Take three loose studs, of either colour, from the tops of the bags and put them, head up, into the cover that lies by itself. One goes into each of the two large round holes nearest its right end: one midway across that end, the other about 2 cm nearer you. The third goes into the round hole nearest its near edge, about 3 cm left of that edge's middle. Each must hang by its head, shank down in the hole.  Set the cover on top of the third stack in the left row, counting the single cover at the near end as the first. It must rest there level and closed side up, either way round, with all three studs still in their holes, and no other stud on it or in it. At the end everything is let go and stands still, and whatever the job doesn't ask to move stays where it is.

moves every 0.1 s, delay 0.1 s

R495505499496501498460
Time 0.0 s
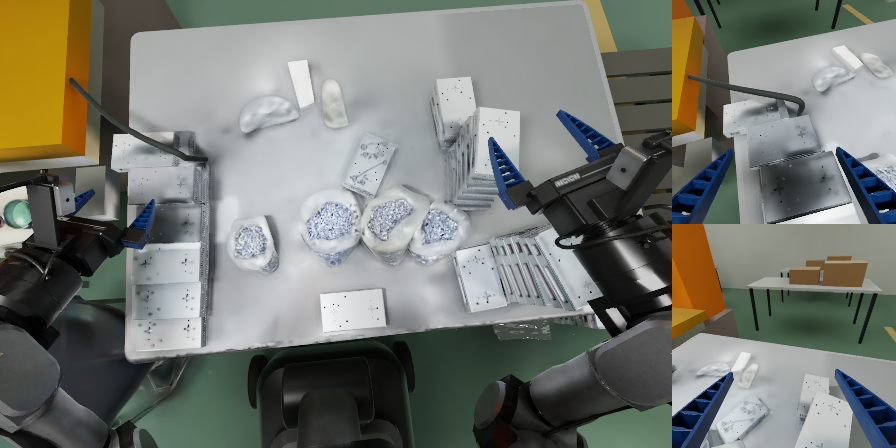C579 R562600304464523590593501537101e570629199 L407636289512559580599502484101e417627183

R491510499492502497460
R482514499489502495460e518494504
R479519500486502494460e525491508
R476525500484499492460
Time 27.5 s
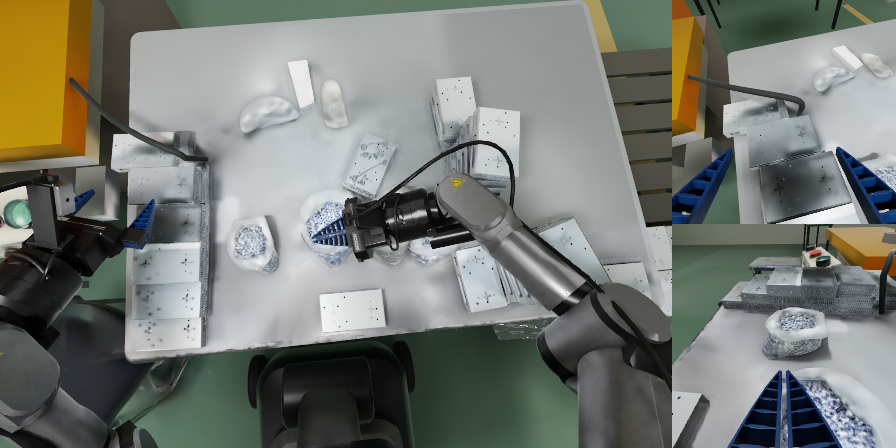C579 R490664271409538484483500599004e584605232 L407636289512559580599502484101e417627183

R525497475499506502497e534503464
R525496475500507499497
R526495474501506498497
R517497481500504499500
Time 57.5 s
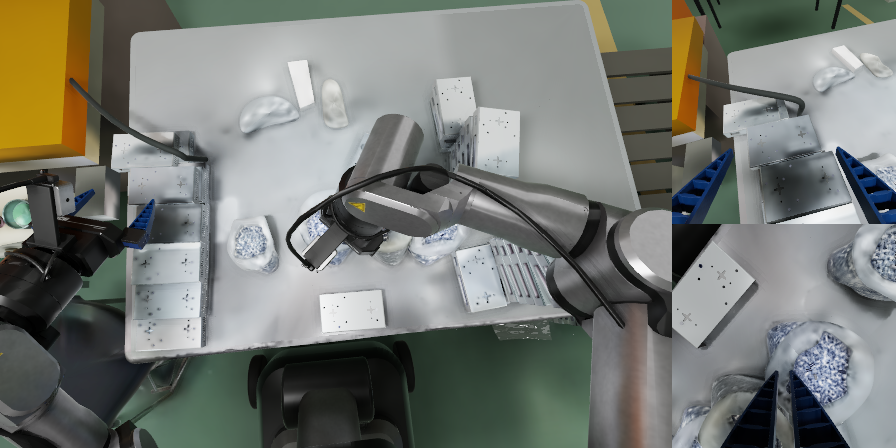C579 R501660276489599487423500563011e566577256 L407636289512559580599502484101e417627183

R491498517513488491500
R491501515513488491500
R494505511512489493500e477485504
R495507508509492495500e482485503
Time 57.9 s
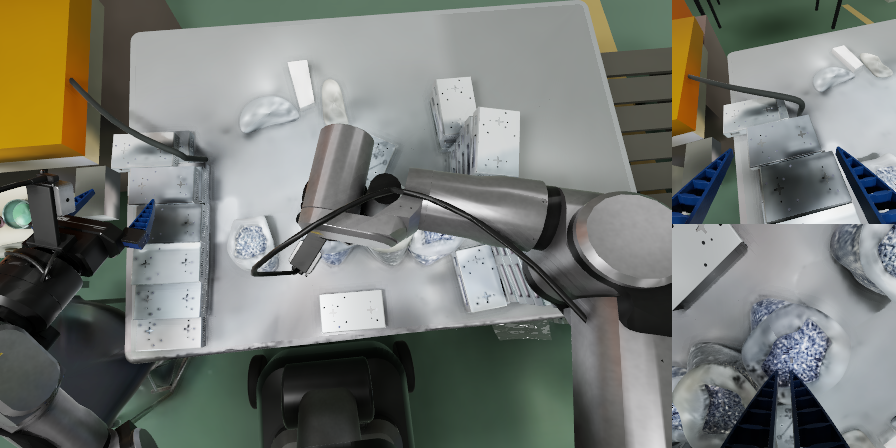C579 R497661281501600504413499550011e556573258 L407636289512559580599502484101e417627183

R499506507507494495500
R498506504505496497500
R499506502503498499500
R499506501502498499500
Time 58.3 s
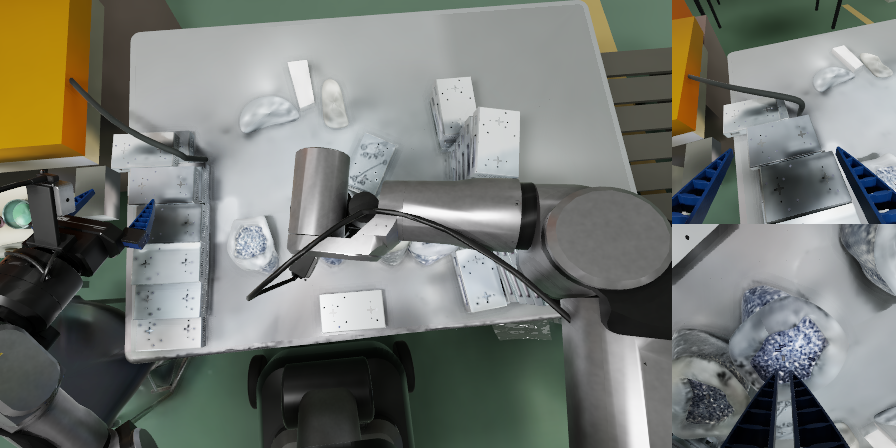C579 R497663284505599512410499545011e552570259 L407636289512559580599502484101e417627183

R500507500e493495500
R500507500502498499500e493494501
R501504504503498498500
R499502501
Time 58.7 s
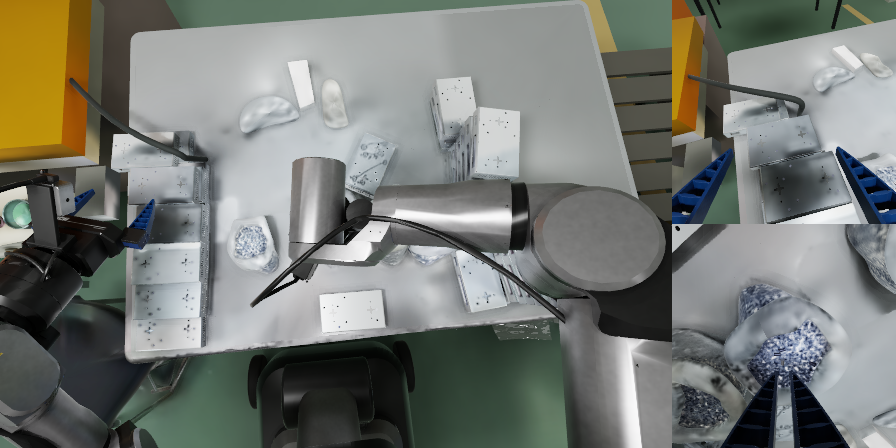C579 R497666284506599514409500542011e550569259 L407636289512559580599502484101e417627183

hold
hold
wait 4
R501502499
R501505499
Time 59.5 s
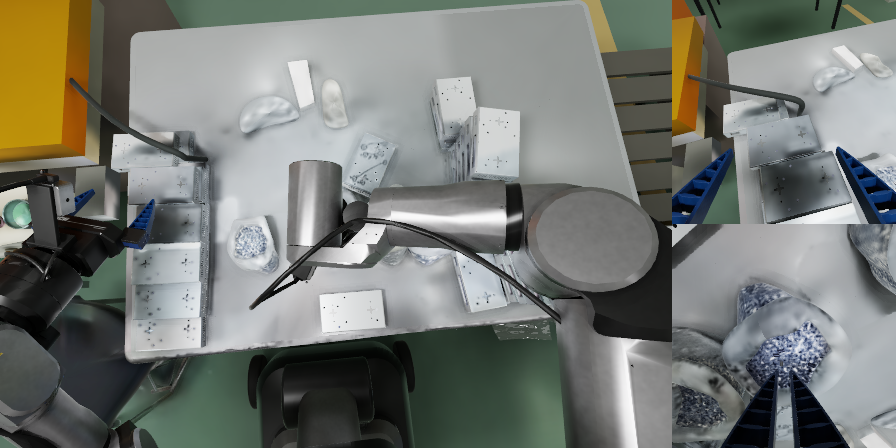C579 R497666284507599515409500542011e549569259 L407636289512559580599502484101e417627183

R501506498
R501507497499499500500
R501507498
R501506498
